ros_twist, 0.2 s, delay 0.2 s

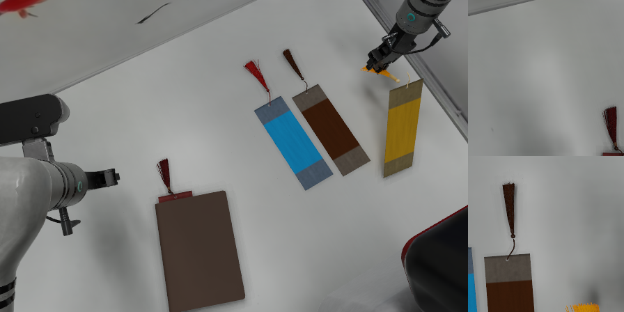R 362 -257 129, -4 6 -100, -4 -100 -5, 5. L 395 300 186, 23 -7 -97, -28 -96 0, 20. Camera 169 172 806, 24 -13 -96, -48 -88 0

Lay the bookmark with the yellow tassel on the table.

right_twist: {linear: {x: 0.022, y: -0.002, z: -0.001}, angular: {x: 0.00, y: -0.01, z: 0.00}}
right_gripper: {position: 0.000}
left_twist: {linear: {x: 0.000, y: 0.000, z: 0.000}, angular: {x: 0.00, y: 0.00, z: 0.00}}
left_gripper: {position: 0.020}
